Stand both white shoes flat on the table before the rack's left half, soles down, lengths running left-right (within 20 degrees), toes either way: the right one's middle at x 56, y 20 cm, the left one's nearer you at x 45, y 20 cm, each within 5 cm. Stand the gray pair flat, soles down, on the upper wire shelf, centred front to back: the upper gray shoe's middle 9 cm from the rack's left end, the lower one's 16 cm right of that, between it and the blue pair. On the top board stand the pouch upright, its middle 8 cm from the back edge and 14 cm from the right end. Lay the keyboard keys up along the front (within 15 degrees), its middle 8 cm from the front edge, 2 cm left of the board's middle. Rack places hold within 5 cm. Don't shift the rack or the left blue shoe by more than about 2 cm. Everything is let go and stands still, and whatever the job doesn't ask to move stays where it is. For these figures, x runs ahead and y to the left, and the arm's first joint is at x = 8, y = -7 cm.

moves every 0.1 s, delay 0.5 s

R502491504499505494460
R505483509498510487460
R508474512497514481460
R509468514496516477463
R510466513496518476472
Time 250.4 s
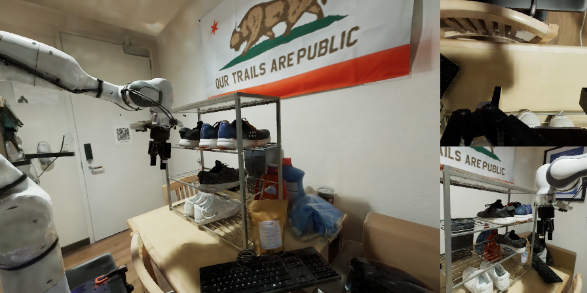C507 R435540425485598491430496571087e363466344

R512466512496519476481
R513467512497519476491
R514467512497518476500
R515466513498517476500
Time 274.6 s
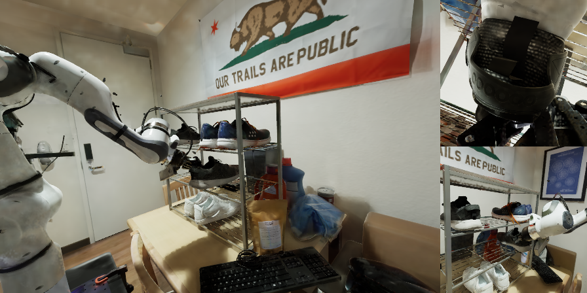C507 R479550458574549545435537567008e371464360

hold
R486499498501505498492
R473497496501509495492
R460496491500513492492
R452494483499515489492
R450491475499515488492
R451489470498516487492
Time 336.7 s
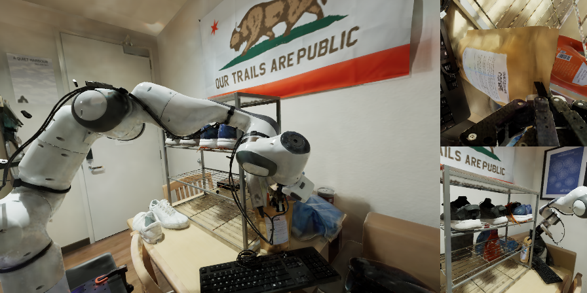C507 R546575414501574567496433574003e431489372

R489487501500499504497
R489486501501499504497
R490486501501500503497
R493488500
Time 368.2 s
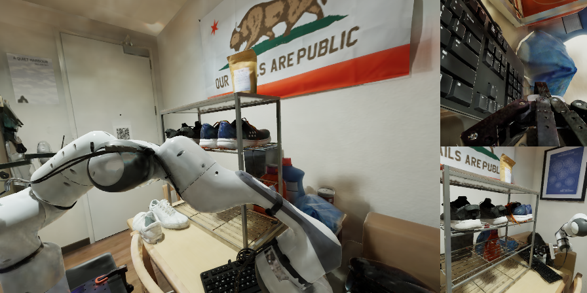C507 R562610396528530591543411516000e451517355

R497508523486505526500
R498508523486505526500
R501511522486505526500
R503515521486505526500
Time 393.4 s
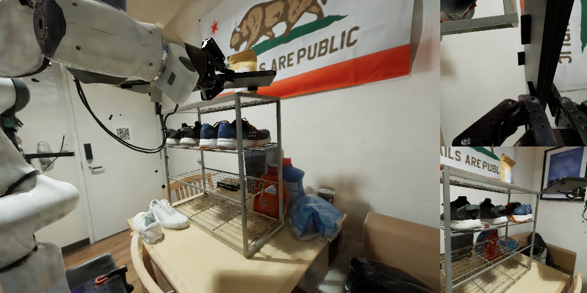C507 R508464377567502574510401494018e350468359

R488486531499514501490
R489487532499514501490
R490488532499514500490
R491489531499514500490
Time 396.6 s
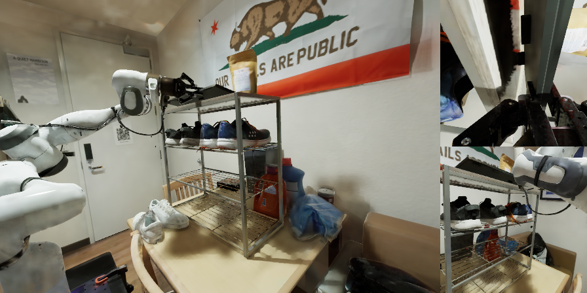C507 R484462453597518519517402507018e328512413

R499479499502500496490
R500488499
R502496500
R502500500
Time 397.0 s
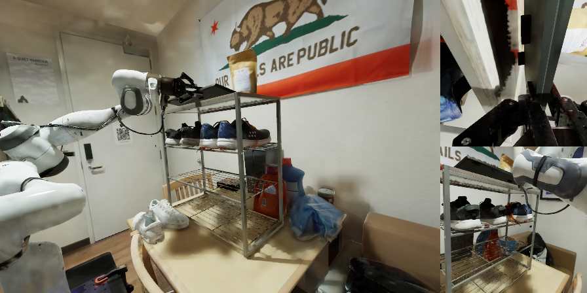C507 R484460454597517518516401506018e328512413

R502502500
R502503501
R501503502
R500503503
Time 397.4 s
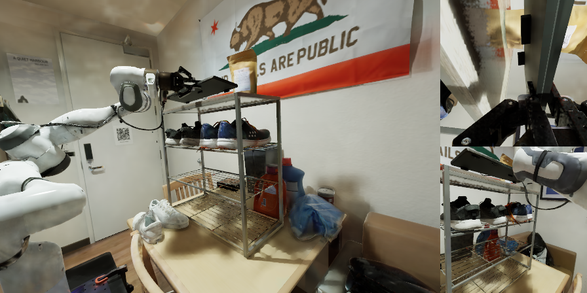C507 R483454453598512517512401504018e329512414

R499502503
R498502502
R498501501
R498501500
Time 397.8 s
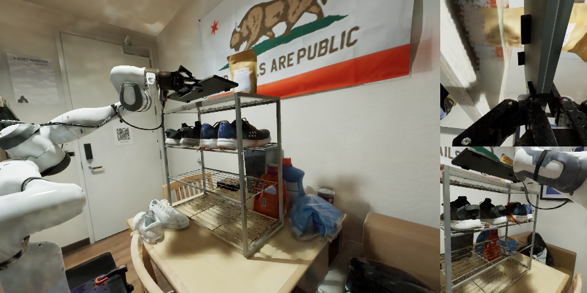C507 R484453453598512517512401504018e329511413

hold
hold
hold
hold
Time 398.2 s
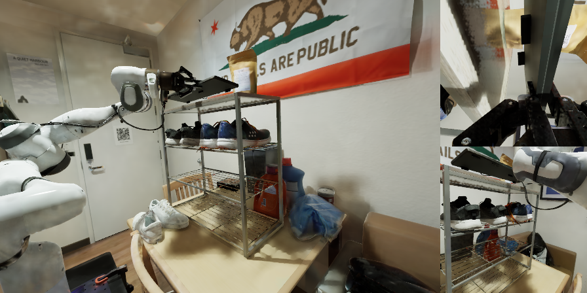C507 R484454453598512518512401504018e329511413

R500501498
hold
hold
hold
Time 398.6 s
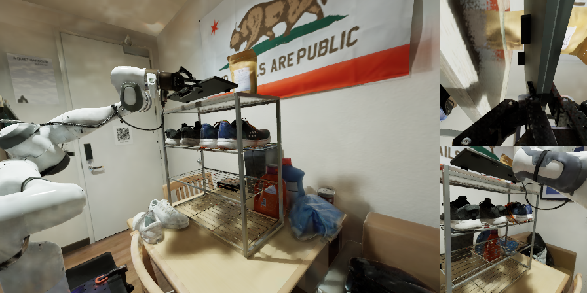C507 R484454453598513518512401504018e329511413

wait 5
R500506500
R501512501500500501490
R501517501
R501518502
R500514502
R500512502
R500510502501499500490
R500510502
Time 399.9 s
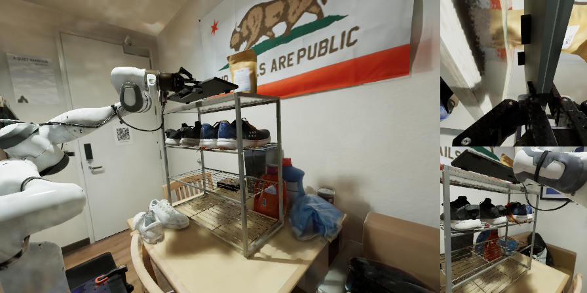C507 R484456453597513518513401504018e329511412

R501511503
R501508503
R501506502
R500504501
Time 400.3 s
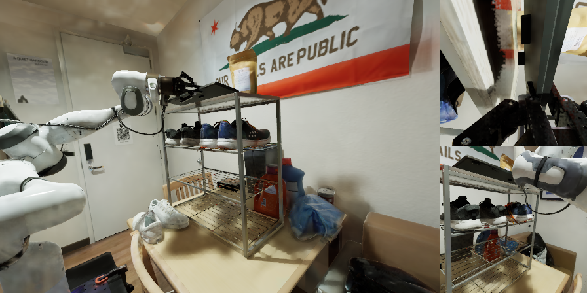C507 R484460454597514518514401505018e328511412

R500504501
R500503501
R500503502
R500503502
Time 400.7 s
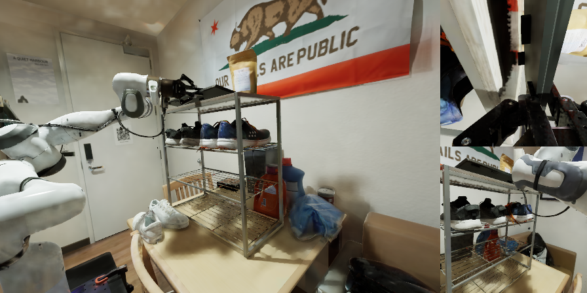C507 R484462454597515519514401505018e327511412

R500503502
R500502501
R500502501
hold
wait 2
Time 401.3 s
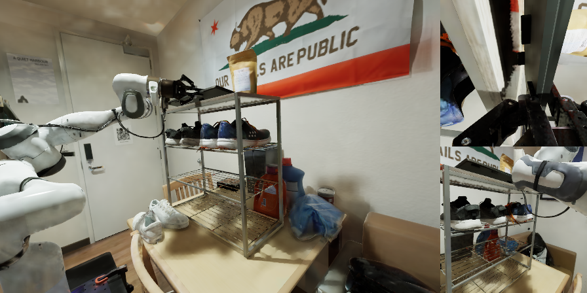C507 R484463454597514519514401504018e327511412

hold
hold
hold
hold
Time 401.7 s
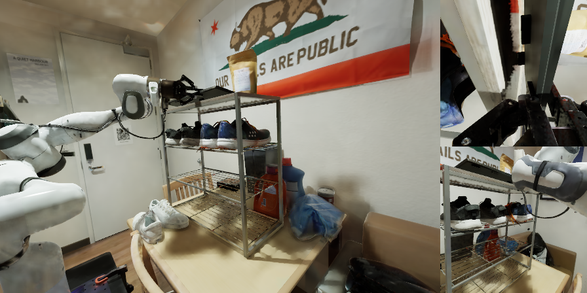C507 R484463454597514520513401504018e327512412

R501501500500500501514
R501501500500500501513
R501501500500500501513
R501501500500501501506
hold
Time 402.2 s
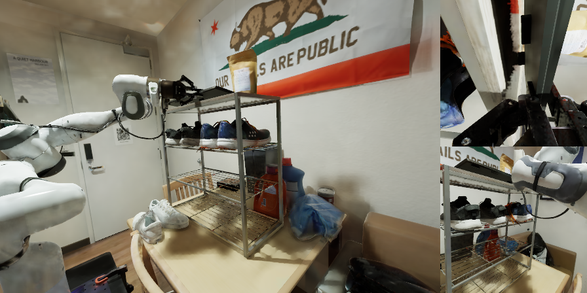C507 R484463454597513520513401504018e327512412

hold
hold
hold
hold
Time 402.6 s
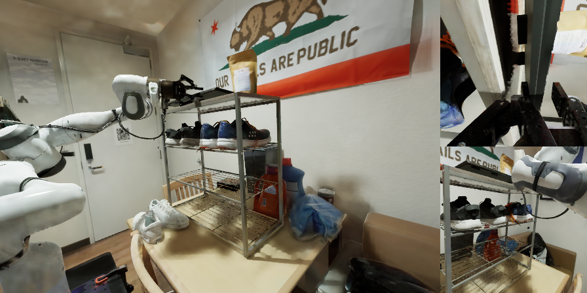C507 R484463454597514520513401504031e327512412

hold
hold
R498500499494500505500
R496501497489500510500
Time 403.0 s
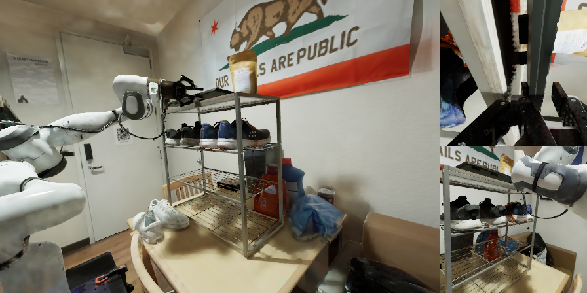C507 R484464454597514519514401504031e327513412

R494500495486499514500
R494498494485499516500
R488497486486499514500
R483497479488498513500
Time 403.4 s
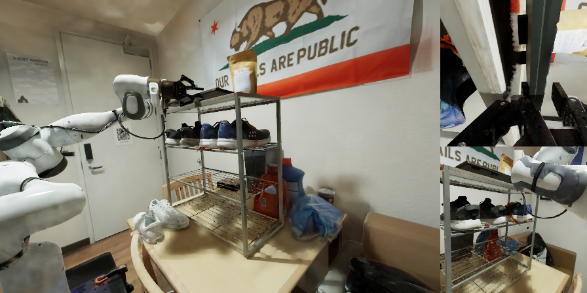C507 R484464454597515519515401505031e327513413

R477498473491497510500
R473501471492496508500
R472503473493495507540
R473508475494495506540
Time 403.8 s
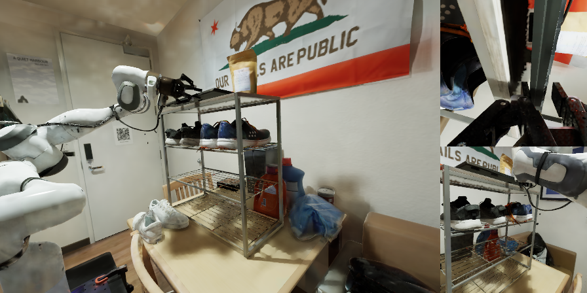C507 R481464452594531513529406518031e327511412

R477512478494496506540
R485514484495497504540
R488513486496497503536
R490512487496497502527
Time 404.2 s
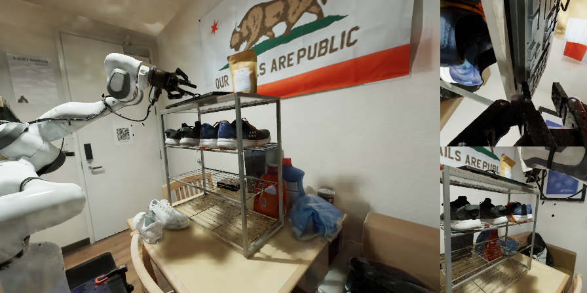C507 R474461444592539510536410523033e325509409

R490512487496497502519
R490511488496497502510
R490511489496497502500
R490511489497497502500
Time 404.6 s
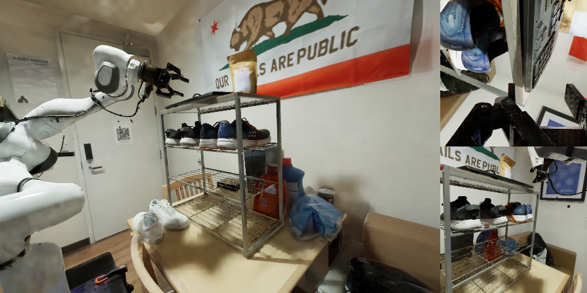C507 R469460440590542511538411525068e322509405

R491512489497497503500
R492512490497497503500
R495512492497497502500
R497512494497497502500
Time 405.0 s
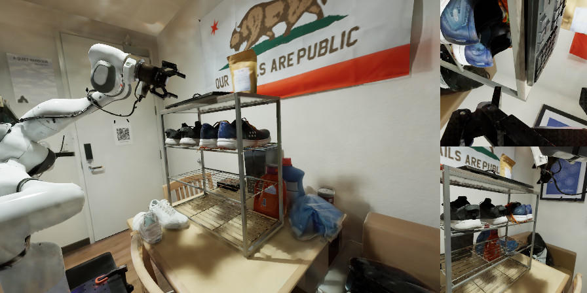C507 R467460437590542510538411526087e320510404

R498513496496497502500
R499513496496497502500
R499513497496497502500e493496488
R499513497497497502500
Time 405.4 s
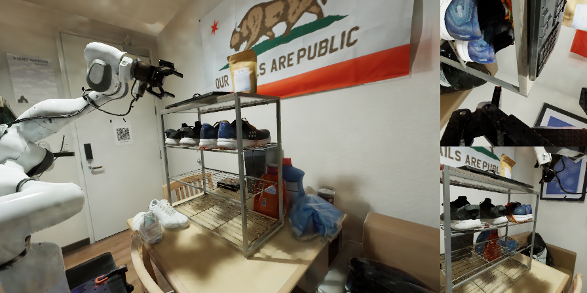C507 R465459435590542510539411525087e319510403

R499511498498497502500
R500507500499497501500
R501502500
R503498500
R504497500
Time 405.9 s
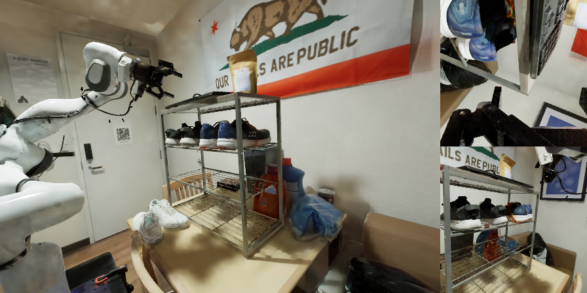C507 R464460434590543509539412527087e318511402

R504497501
R503497501
R501498502
R500499502
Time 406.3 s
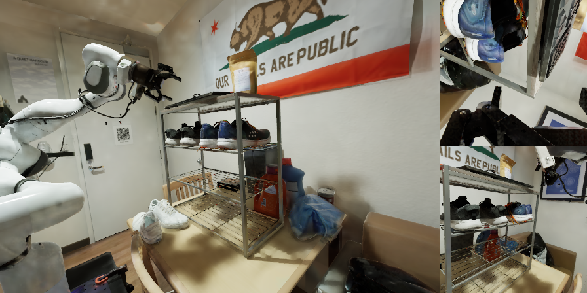C507 R463463434589544511540413529087e317510400

R499499503
R499499503
R499499502
hold
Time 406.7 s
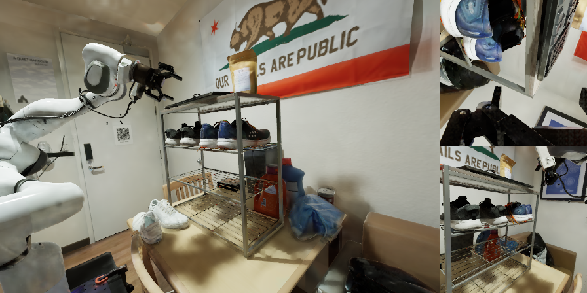C507 R464463434589544511539413529087e317510400

hold
hold
hold
hold
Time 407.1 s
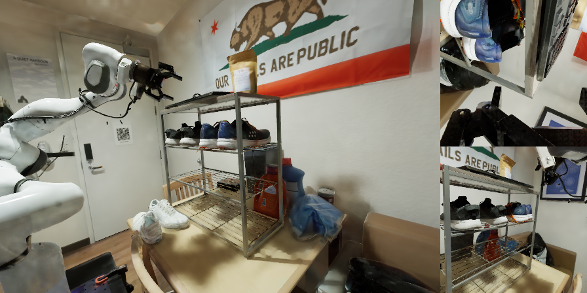C507 R464462434589544511539413529087e317510400

hold
hold
hold
hold
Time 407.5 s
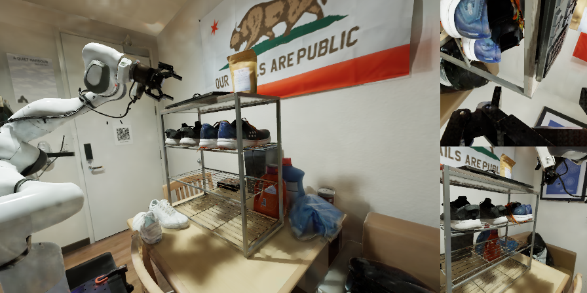C507 R464462434589544511539413529087e317510400

hold
hold
hold
hold
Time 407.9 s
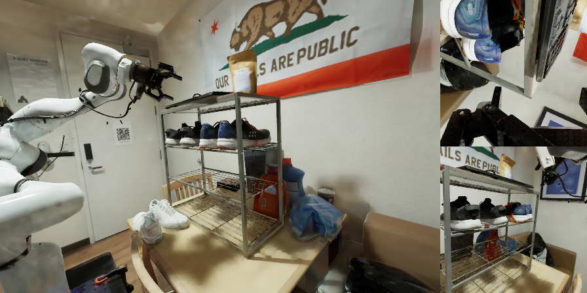C507 R464462434589544511539413529087e317510400

hold
hold
hold
hold
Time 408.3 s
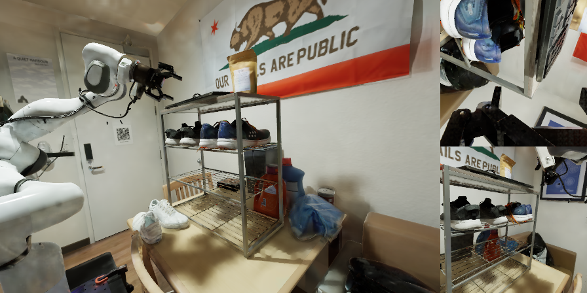C507 R464462434589544511539413529087e317510400

done
